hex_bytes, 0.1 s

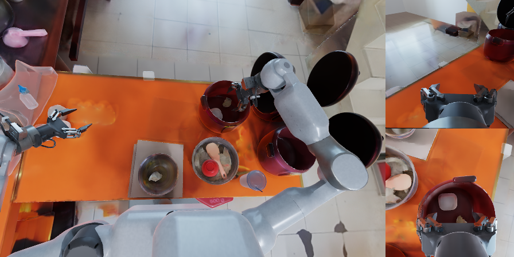R 303 823 386, -18 98 8, -28 -13 95, 89. L -326 793 262, 55 57 61, 74 1 -67, 88. Camera 1076, 14 95 28, 99 -15 0

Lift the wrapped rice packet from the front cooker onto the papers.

8027F790E8737F7828007800800800800800800000
